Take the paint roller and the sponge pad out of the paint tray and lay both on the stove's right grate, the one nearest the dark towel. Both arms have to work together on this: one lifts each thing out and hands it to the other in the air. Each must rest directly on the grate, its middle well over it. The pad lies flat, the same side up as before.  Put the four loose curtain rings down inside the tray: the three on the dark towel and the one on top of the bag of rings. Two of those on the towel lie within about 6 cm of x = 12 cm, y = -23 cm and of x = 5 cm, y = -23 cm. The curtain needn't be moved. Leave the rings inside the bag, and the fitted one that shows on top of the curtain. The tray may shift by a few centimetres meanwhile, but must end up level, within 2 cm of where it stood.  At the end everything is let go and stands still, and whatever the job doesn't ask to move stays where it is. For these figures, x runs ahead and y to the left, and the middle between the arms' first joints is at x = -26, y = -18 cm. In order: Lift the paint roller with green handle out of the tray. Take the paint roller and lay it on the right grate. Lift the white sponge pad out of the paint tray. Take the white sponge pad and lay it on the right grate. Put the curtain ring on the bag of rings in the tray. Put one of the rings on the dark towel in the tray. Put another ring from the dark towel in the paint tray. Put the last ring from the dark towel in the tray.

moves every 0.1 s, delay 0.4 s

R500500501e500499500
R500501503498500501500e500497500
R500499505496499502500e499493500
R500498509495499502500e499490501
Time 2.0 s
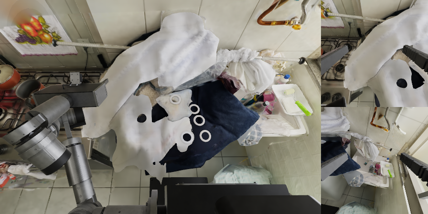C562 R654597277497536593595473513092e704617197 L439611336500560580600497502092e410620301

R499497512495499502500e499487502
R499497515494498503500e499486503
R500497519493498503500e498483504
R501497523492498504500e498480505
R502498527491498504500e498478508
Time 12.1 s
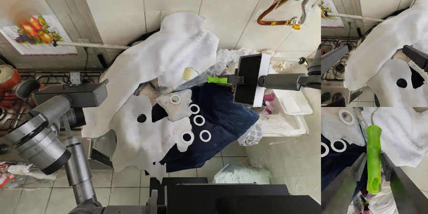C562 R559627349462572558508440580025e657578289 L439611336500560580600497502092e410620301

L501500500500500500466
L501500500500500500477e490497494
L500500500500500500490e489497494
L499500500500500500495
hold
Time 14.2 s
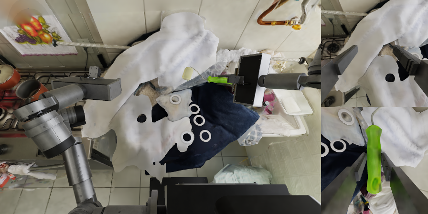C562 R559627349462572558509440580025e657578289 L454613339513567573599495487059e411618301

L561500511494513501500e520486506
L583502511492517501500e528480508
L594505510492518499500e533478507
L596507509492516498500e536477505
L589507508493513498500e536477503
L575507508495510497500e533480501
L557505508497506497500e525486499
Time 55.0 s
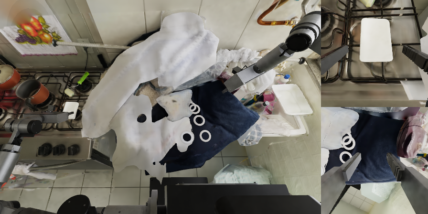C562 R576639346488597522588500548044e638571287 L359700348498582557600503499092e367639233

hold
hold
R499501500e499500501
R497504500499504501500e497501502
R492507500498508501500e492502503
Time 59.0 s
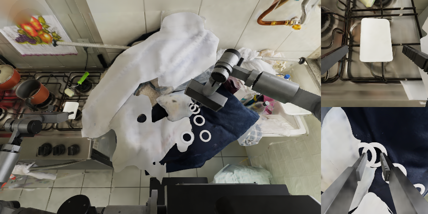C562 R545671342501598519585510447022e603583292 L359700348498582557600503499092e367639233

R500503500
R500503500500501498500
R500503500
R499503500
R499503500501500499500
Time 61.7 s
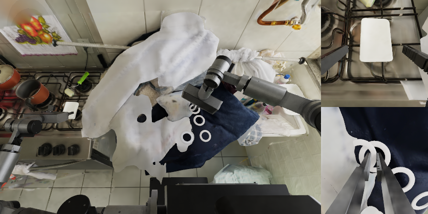C562 R544677342505598520584507447009e599587292 L359700348498582557600503499092e367639233

R502496499
R502497499
R503498499
R503499499
R502499499
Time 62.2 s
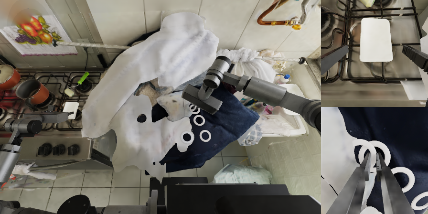C562 R544678342505598520585507447008e599587292 L359700348498582557600503499092e367639233

R502499499
hold
R502499500
R503499499
R503499499
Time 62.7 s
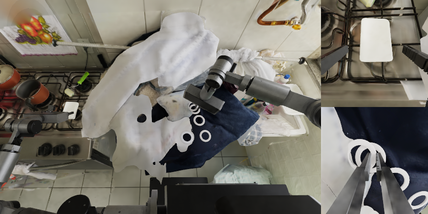C562 R546677341505598520585506447008e601586292 L359700348498582557600503499092e367639233

R502499499
R502499499
R502499499
hold
hold
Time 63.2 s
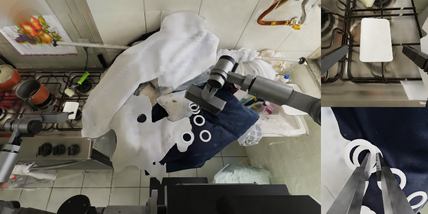C562 R548677341506598520585506447008e602585292 L359700348498582557600503499092e367639233

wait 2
R501495500
R502490500
R503489501
R504489500
R504489500
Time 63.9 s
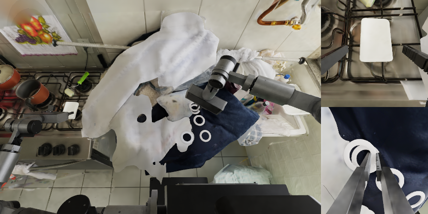C562 R548676341505598520584506447008e603584292 L359700348498582557600503499092e367639233

R503489501
R502494500
hold
hold
hold
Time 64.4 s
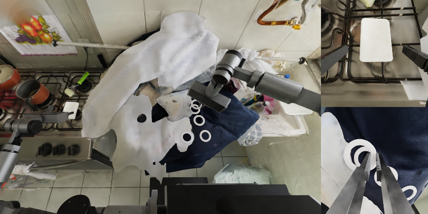C562 R550670341505598520584506446008e604581291 L359700348498582557600503499092e367639233

hold
R509494501499500499500e505496499
R534477500499501497500e520484496
R564458496498503494500e540469488
R586443487497503493500e554460478
R595435472496503494500e565457467
R594436457494503495500e569462457
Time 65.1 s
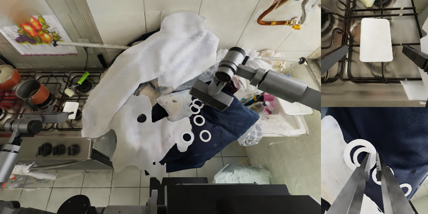C562 R554667340506598519584505446008e608578289 L359700348498582557600503499092e367639233

R585444447494502497500e567471452
R570456445494500499500e560481452
R552469453495499501500e547490459
R530483471e528496474
R511494489e510499490
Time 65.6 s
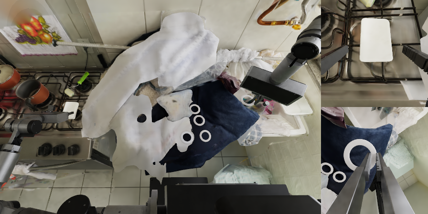C562 R600636325519598510582490443008e637560275 L359700348498582557600503499092e367639233

R501499498
hold
hold
hold
R500503506500500502500e502503504
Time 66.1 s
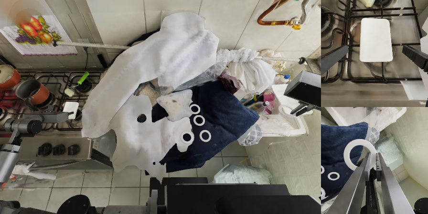C562 R619625309518598505582487444008e656555259 L359700348498582557600503499092e367639233

R501511524501499506500e509509513
R504521547503500510500e516518523
R512533567505502514500e523527530
R526546581506504515500e530537533
R545560588508506512500e533546534
R569574586510508507500e535552529
R593587574510510502500e536557522
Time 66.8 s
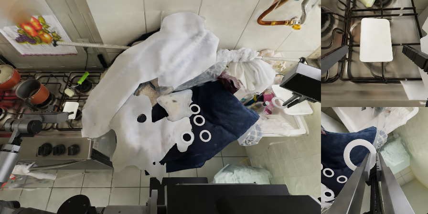C562 R620631324507599509583499445008e661561266 L359700348498582557600503499092e367639233

R614597555508510496500e535558514
R629597531506510490500e532556506
R634592505504508486500e529551498
R626579484501505484500e525543492
R608561473499504484500e520535491
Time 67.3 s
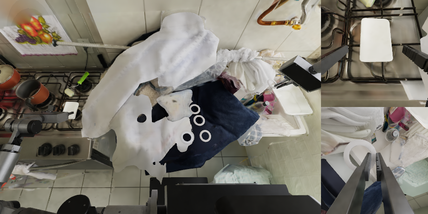C562 R656668369495596527575521437008e678586280 L359700348498582557600503499092e367639233

R582542472498502487500e514524491
R548523481499501492500e508513494
R517508492500501497500e503504497
R503501499
hold
